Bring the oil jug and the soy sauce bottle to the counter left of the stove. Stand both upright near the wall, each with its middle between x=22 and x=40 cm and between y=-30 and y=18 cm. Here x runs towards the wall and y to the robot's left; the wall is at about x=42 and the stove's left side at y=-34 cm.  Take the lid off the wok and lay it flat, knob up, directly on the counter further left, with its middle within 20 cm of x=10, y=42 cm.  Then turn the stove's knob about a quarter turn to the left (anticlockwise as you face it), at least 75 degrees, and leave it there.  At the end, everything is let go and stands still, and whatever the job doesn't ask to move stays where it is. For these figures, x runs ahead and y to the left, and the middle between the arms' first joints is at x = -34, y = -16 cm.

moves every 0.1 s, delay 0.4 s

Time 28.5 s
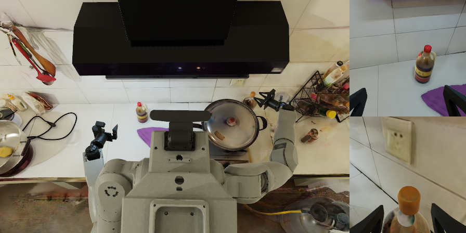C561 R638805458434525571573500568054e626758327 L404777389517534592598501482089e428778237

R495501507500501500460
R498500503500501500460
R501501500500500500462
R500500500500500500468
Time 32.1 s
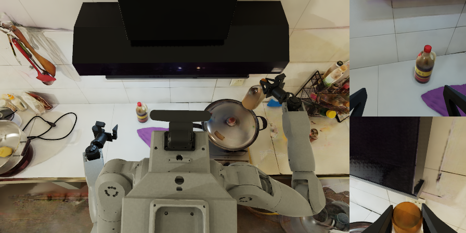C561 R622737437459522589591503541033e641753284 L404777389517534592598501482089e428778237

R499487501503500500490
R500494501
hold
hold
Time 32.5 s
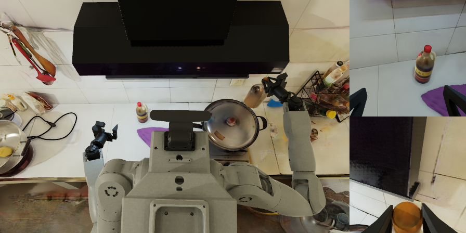C561 R623733438460518590592501540033e641752284 L404777389517534592598501482089e428778237

hold
R486499498
R471498497500502500490
R461496495501502501490
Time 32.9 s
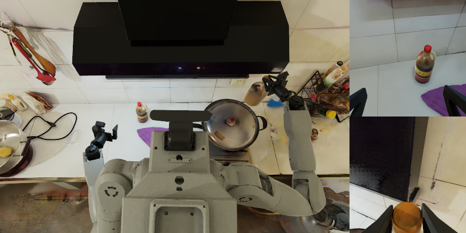C561 R623732438460517590591501540033e641753284 L404777389517534592598501482089e428778237

R457498494
R460500496500501501490
R464500499500503500490
R464498499
R461497499502501500490
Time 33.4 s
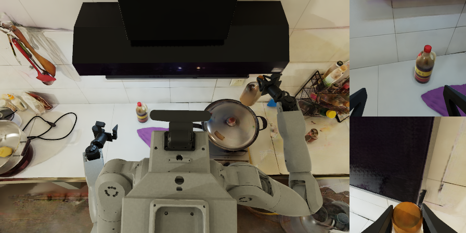C561 R613731437463517591593501538033e639755284 L404777389517534592598501482089e428778237

R462497499501501499490e482519511
R462497499501502499490e480520512
R463496500502503500490
R461496500
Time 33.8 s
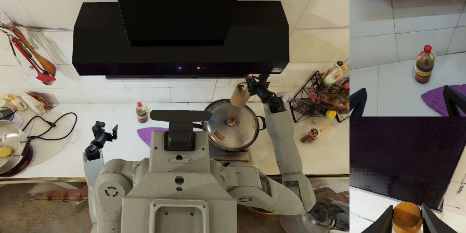C561 R599731437466518592594501534033e634760286 L404777389517534592598501482089e428778237

R461497500501501500490
R462496500
R463495501502502499490
R462494501502503500490
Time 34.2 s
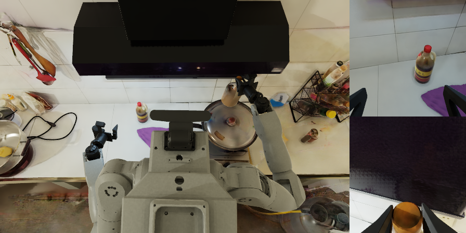C561 R584732437469518593595501532033e628767291 L404777389517534592598501482089e428778237

R461495501502503500490
R461495500e484509517
R461497500502502500490e486506517
R462498500
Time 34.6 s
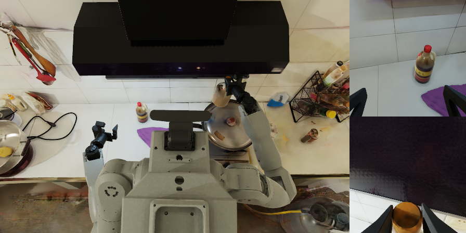C561 R570732438471519594596501529033e622771297 L404777389517534592598501482089e428778237

R465496501502503499490
R463499501502503500490
R460502501502503500490
R460504500502503500490e475509515
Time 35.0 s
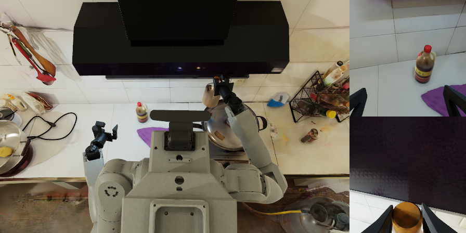C561 R555733438473519594596501527033e615776303 L404777389517534592598501482089e428778237

R462506501501503500490e477507515
R464505502501503499490
R468504504502505499490
R465508502502505499490
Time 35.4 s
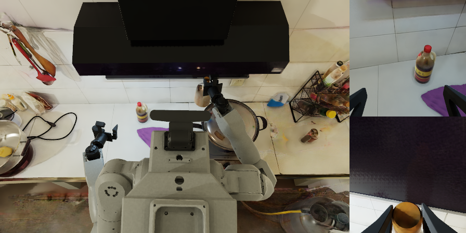C561 R541735439478519596597501523033e605780309 L404777389517534592598501482089e428778237

R463512501501504500490
R463513500501503500490e468509505
R465513501501504500490e467509503
R467512502502505500490
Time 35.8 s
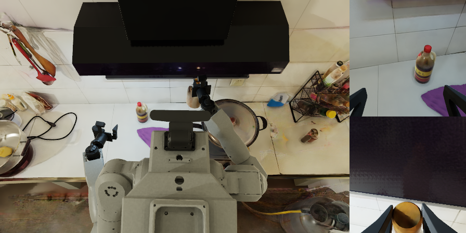C561 R528740440483520596598500518033e596783314 L404777389517534592598501482089e428778237

R468512502502505499490
R466514501501504499490
R465515500501504499490e452510491
R466514501501505500490e447510487
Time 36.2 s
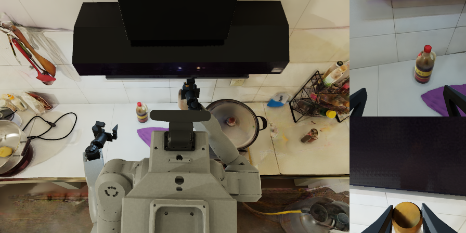C561 R515748441487522597599501513033e584787315 L404777389517534592598501482089e428778237

R464516499501505500490
R460520497499504500490
R462518497500503499490e451504485
R464516498501504499490e447503483
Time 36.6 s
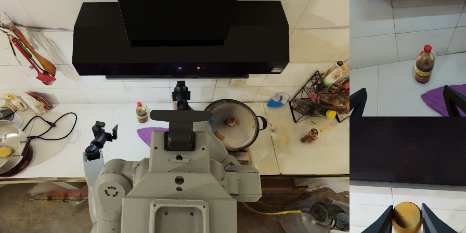C561 R505756443494522597600500506033e572789315 L404777389517534592598501482089e428778237

R464515498501505500490
R461517497499503500490
R462517497500503499490
R475505497502502498490e477498496 Le499500500
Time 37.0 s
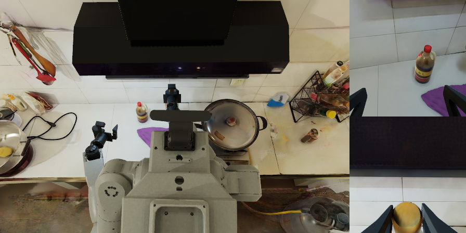C561 R494765444500524597600500501033e556791312 L404777389517534592598501482089e428778237

R474505498502501498490e475497495
R482498498503501499490e488498501 Le499500500
R478506497502502498490
R482501497e496498507 Le499500500
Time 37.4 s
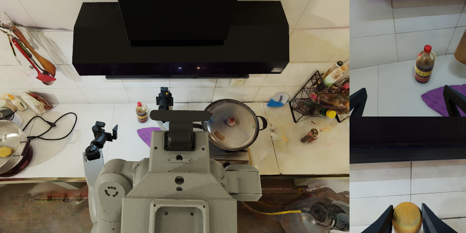C561 R484775445505527596600501494033e544791310 L404777389517534592598501482089e428778237

R479507498502501498490
R483500498503500499490e495498504 Le499500500
R480508499503500498490
R485502498503500498490e494498503 Le500500501
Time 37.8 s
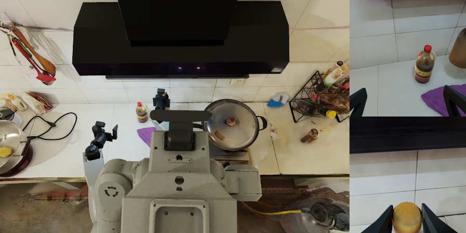C561 R480780446509528596600501491033e540790310 L404777389517534592598501482089e428778237

R481508499502500498490
R481514499503499498490
R481522500503499498490
R482525499503498498490
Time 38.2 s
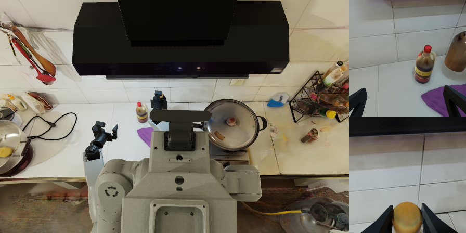C561 R476787447510528596599501489033e539790312 L404777389517534592598501482089e428778237

R484522499502498497490
R485517499503498497490
R485509499504498498490
R484504498504497498490
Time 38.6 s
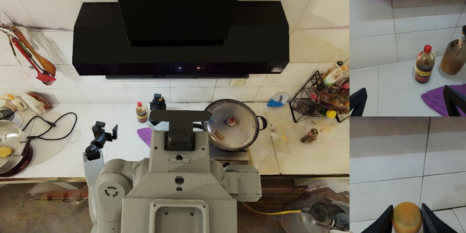C561 R475798448512528595599501487033e537789313 L404777389517534592598501482089e428778237

R484506496502497498490
R485504494501497498490e496499500 Le499500501
R486509493500497498490
R486509492499497498533
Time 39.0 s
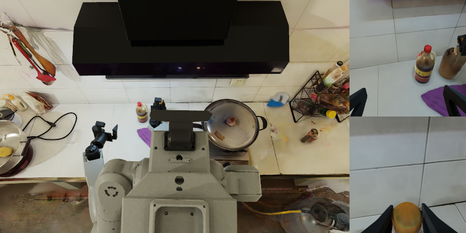C561 R475807449513527596599501486033e537789314 L404777389517534592598501482089e428778237

R487508491499497497533
R487508490498497497530
R489511489497498497510
R489513489497498496500
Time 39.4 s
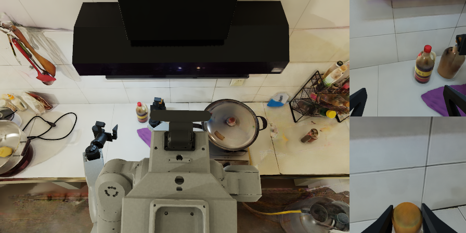C561 R474807451513524596599502486034e536789315 L404777389517534592598501482089e428778237

R489513488497497496500
R492510491498498497500
R500484490
R505457488
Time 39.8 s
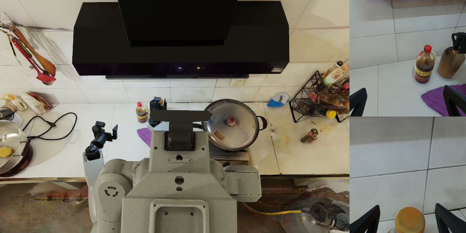C561 R472806451512522597599503487065e536789315 L404777389517534592598501482089e428778237

R507439485
R507440483e501504485
R504466488e498502488
R501493492
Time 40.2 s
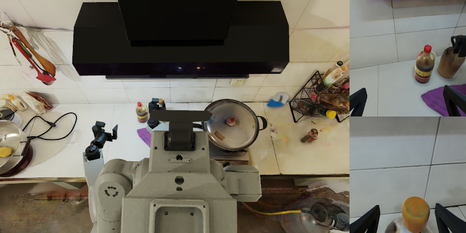C561 R471804448511525596599499489065e536789313 L404777389517534592598501482089e428778237

R500508497
R500504499
R500503499
R500502499
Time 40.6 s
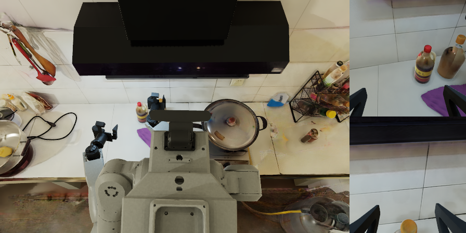C561 R472783443510522597599501489065e536790310 L404777389517534592598501482089e428778237

R500502499
hold
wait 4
R508490493500495500500 L511498505500503499500
R517480486501490500500 L523497510500506499500
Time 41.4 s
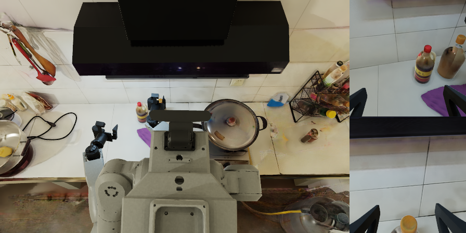C561 R472784443510523597599500489065e538790309 L404777389517534592598501482089e428778237

R525473482503488500500e535509479 L531495513501507500500
R519485488502492500500e520506481 L521493510501505501500
R522492485500495500500 L520493510501504501500
R520493479499493500500 L525494512500505501500
R527486478500493500500 L532493514500507500500
R533495478499495499500e531503475 L532491514501507500500
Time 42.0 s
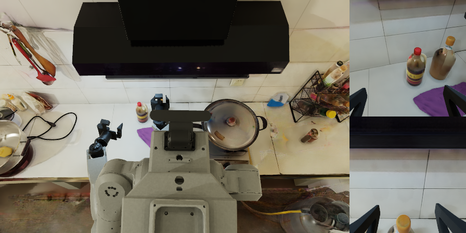C561 R478777438498522598600500502065e547792305 L413777392524534591597499475089e427779239

R533499478498496499500e528501473 L529492514501506501500
R530501476498496499500 L529492513501506501500
R528500476498496500500 L531492513501507500500
R531501477498496499500 L530492513500507500500
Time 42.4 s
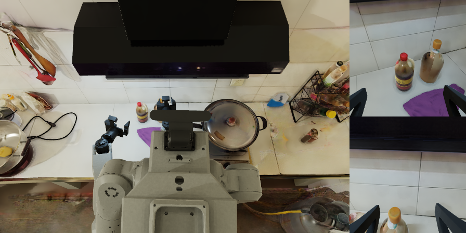C561 R486773430489523597599500511065e557794297 L424775396531534589595499468089e425781243

R532501478498497499500 L530493512500506501500
R530502477498496499500 L531494511501506501500
R530501477498496499500 L532494510501507500500
R530501477498496499500 L531495510500506500500
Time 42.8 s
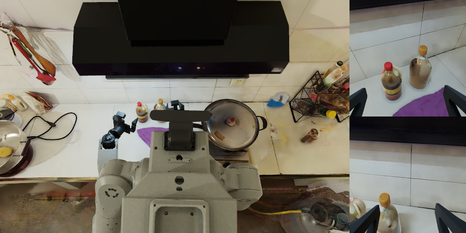C561 R498773421484526595599500517065e569793288 L436773401538534586591499460089e423783249

R530502477498497499500 L530495509500506501500
R529502475498497499500 L532495508500506501500e492504517
R528502475498497499500 L531496507501506501500
R527504473498497500500e529483468 L531497506501506501500
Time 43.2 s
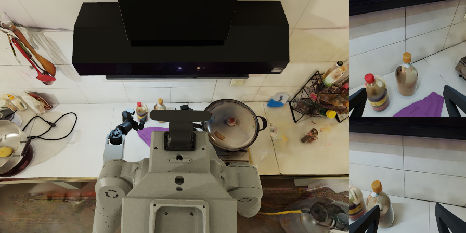C561 R510774413480529594598500521065e582791279 L449771404546534582587499451089e422785255

R526505472498498500500e526481466 L532498505500506501500
R524507471497498500500 L532498505500505501500
R521508469497498499500 L531497505500505501500
R520509468497499499500 L531499503500505500500
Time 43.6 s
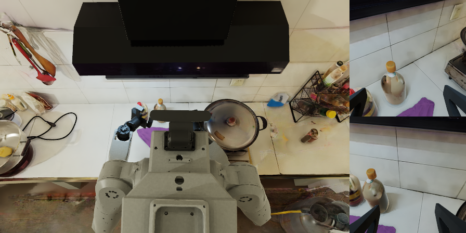C561 R521774404476532592597500525065e595785268 L463769406553533578583500444089e421787262

R520509469 L531499503500505500500
R518511468497501500500 L532500502500505501500
R516513466497501500500 L532499503500505501500e500503519
R515512466497501500500 L532498503500505500500e501503519
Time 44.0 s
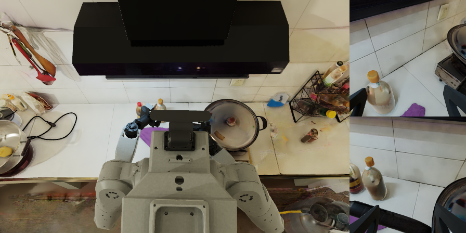C561 R531776393475535590596500527065e605777256 L477769407559534573578500437089e422788268

R514513465497502499500e511471465 L532498503500506500500
R513514465498503499500e509471467 L532499503500506501500
R512515465498503500500 L532499503500505501500
R512516466497503500500 L532499503500505501500
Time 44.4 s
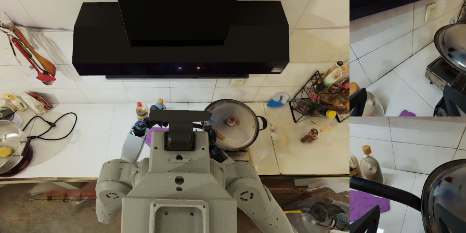C561 R538780381476538589597501525065e612767243 L490769407564535568573500431089e423790274

R514516468498503499500 L533499502500505500500
R513515468498503499500e520467486 L533499502500505500500
R515520470498503499500e524467494 L533500501500505500500
R517522474498502499500 L534500501500505500500
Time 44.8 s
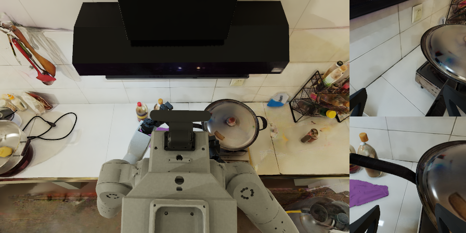C561 R544787366481541589598501521065e617754230 L505769407570536562566501425089e425791281

R517524476498503500500 L533501501500505500500
R518526478498504500500e520478504 L533501500500505500500
R520528482498503500500e525481514 L533502499500505500500
R521528487499501499500 L533503498500505500500
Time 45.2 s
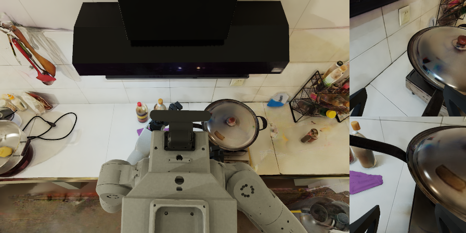C561 R549792357485542589599500517065e623743225 L517770406574536557561500421089e429792287

R522528490500502499500 L533503497500505500494
R520530489499503500500e516494516 L533504497500505501494
R520531491499503500500e519495522 L533504497500505501500
R522529495500502499500 L534504496500505500500
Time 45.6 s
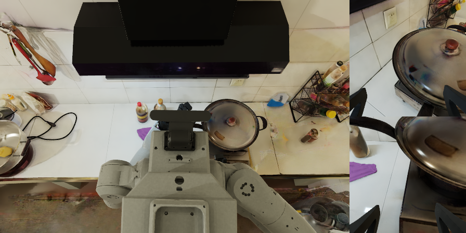C561 R556802349489545589599501512065e629736226 L530771405578536551555500417089e434793292

R525525500502503499500 L533505496500504500500
R521527495501503500500e511500517 L533506495500504500500
R521528492500503500500e515499522 L533505494500505500492
R523525495500502499500 L532505495500505500492
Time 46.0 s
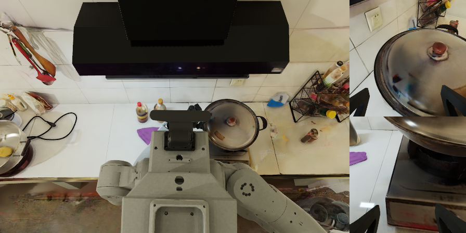C561 R564815343492547588600501508065e635732231 L543773402581538545549500413083e439794296

R526519501502503499500 L529505497500504500500
R514514498e510499518 L520503498
R510512496500501500505e513498522 L517502498501502500500
R511508501501500500505 L516502497
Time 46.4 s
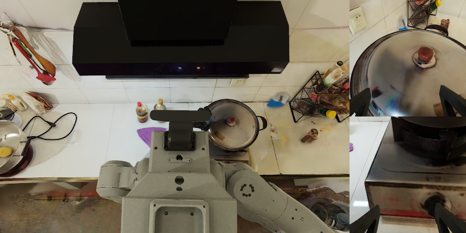C561 R574827339497547588600500504065e639732236 L558777399584539539542500409075e446794300

R517505506503502499500 L515503498500502500500
R511507500e508499515 L513501498
R506506498e509498518 L511501499500502500500
R506504502 L509501499
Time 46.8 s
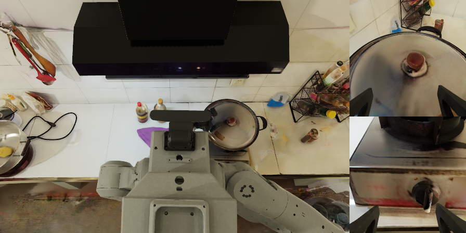C561 R578833336499548588600501501068e641732241 L564778397585538536540500408075e449794301

R510500508 L508501499
R506502503501501500500 L508500499
R504504499e505500511 L508500499500501500500
R504504499e506500513 L508500499
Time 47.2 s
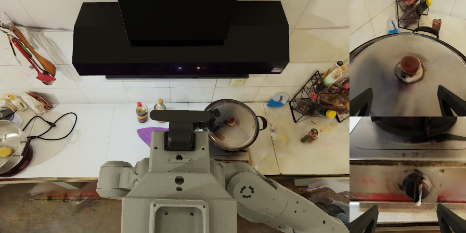C561 R582837334500548588600500500070e644732245 L569779396585539535538500407075e452793302

R504500505 L504500501
R504497508 L502500501
R500497505
R499498502
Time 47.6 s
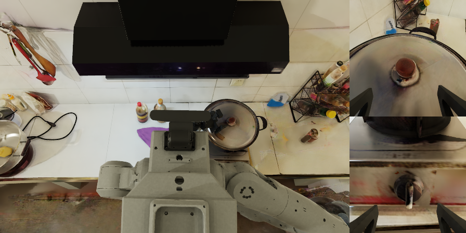C561 R584838334501547588600500499070e645731247 L571780395586539533537499407075e453793303

R499498502
R499499502
R499499502
R499499502
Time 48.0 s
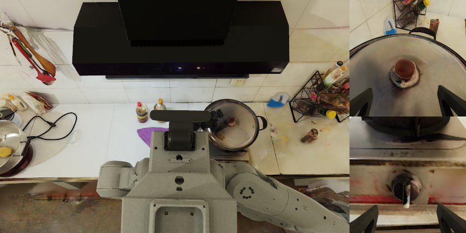C561 R586838335501547588600499499070e646731249 L572780396586539533536499407075e454793303

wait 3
L509506503
L518512507
L523516509500501500495
L523514509500501500495
L520512510500500500495
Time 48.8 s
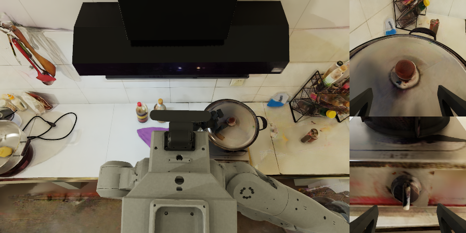C561 R586838335501546589600500499070e646731249 L573780396586539533536500407075e455793304

L519511510
L517508506e506497513
L513506505e502497514
L511503505500500500493
